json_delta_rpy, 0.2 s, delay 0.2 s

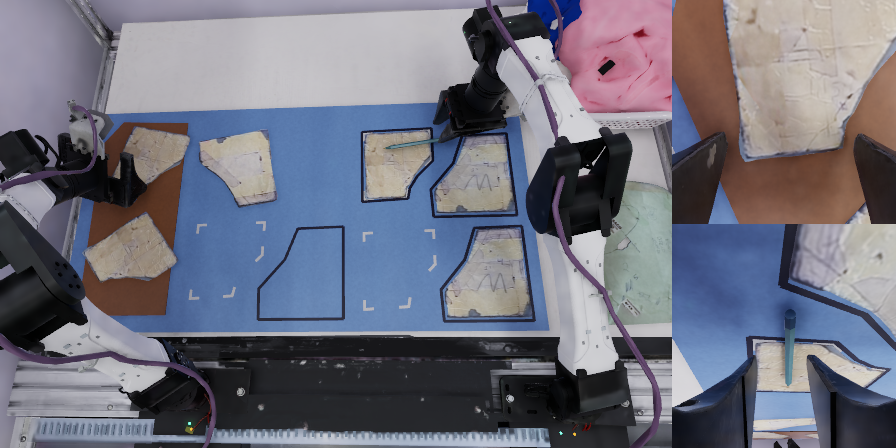R 480 -134 38, -1 14 -99, -98 -17 -1, 34. L 383 490 32, 66 -21 -72, -31 -95 0, 88. Camera 4 6 849, 33 7 -94, 3 -100 -7

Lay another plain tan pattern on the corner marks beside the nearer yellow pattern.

{"right": {"position": {"x": 0.4, "y": -0.4, "z": 0.7}}, "left": {"grip": 1.00}}
